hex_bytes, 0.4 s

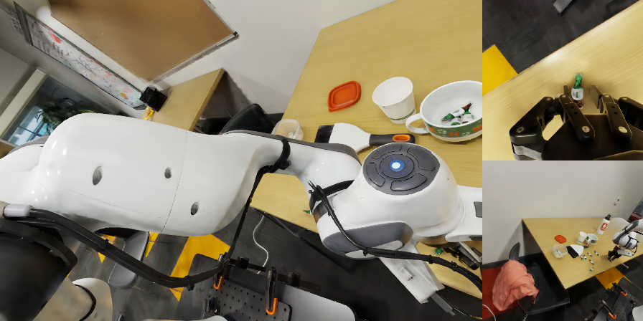R -16 615 148, 0 100 -1, -43 1 90, 41. Camera 636, -54 59 61, 74 67 0

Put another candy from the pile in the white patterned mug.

7FE8008087F17FD80CFEC
